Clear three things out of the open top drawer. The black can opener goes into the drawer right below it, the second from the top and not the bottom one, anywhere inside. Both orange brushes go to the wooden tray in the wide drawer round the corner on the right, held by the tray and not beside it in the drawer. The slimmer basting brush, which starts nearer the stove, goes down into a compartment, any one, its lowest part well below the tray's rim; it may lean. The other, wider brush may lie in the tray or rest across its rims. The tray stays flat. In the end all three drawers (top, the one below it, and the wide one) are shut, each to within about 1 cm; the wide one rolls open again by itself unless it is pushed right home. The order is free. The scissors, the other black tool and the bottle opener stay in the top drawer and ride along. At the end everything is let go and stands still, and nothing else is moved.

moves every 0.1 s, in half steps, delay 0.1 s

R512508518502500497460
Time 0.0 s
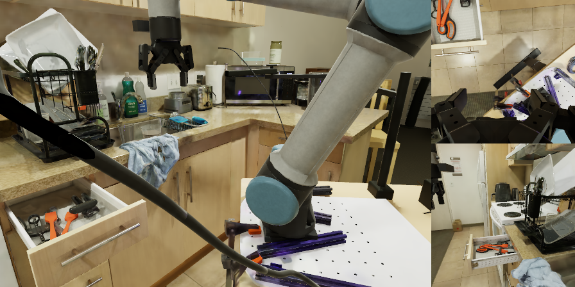C518 R473518425501600500575500567085

R525516534505500493460
R550532569507500486460
R567544590509502480460
R582554610513502475473
R585556615513502475482
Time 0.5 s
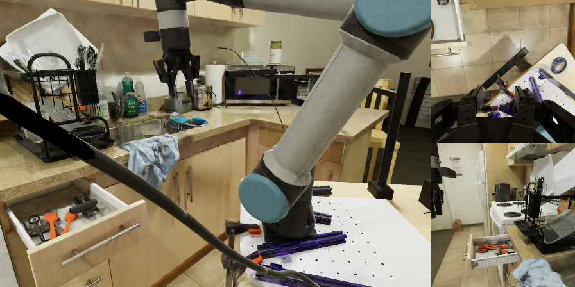C518 R482523438510599505574489566039

R586556618514500473492
R586556618513502475500
R585556615515502474500
R587556616513502475500
R587556616513502475500
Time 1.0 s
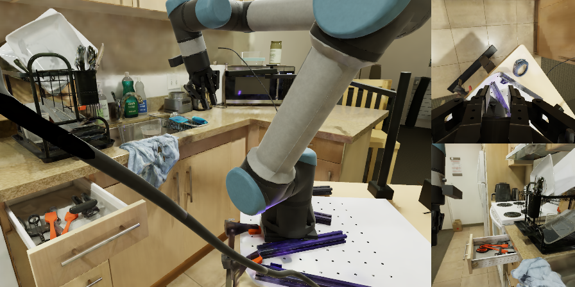C518 R501535465530594516571467563026

R587556616513502475500
R585558615513502475500
R585558615514500473500
R585558615511502474500
R587558614511502474500
